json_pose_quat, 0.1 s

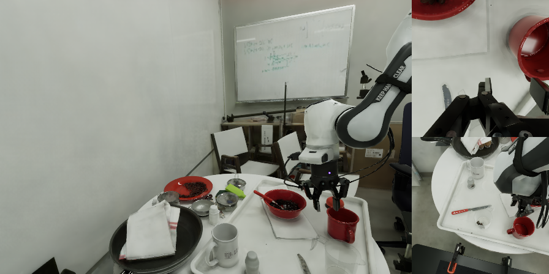R 406 -108 128, -13 8 -99, -89 -45 8, 47. Camera 392 564 534, 56 -79 -25, -83 -56 -7
{"arm": {"position": [0.406, -0.108, 0.128], "rotation": [0.000, -0.847, 0.526, 0.080], "gripper": 0.047}}

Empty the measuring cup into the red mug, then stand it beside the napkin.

{"arm": {"position": [0.416, -0.077, 0.135], "rotation": [0.030, -0.891, 0.428, 0.146], "gripper": 0.052}}
